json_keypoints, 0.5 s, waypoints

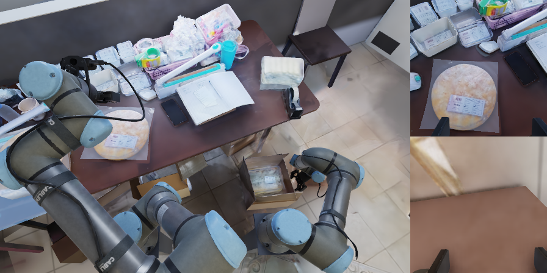R 374 -616 -595, -25 48 -84, -97 -14 20, 88. L 375 339 444, 51 1 -86, 0 -100 -1, 87. Camera -105 16 1074, 47 -1 -88, -3 -100 0
{"right": {"points": [403.1, -673.7, -493.7, 425.7, -608.4, -605.5, 321.5, -623.9, -584.0]}, "left": {"points": [314.4, 338.1, 547.0, 375.3, 285.7, 442.9, 375.3, 393.0, 444.3]}}

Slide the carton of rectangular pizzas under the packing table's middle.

{"right": {"points": [394.3, -659.4, -494.7, 419.2, -595.8, -607.1, 314.5, -607.7, -585.6]}, "left": {"points": [314.4, 338.2, 547.0, 375.3, 285.8, 442.9, 375.2, 393.2, 444.2]}}
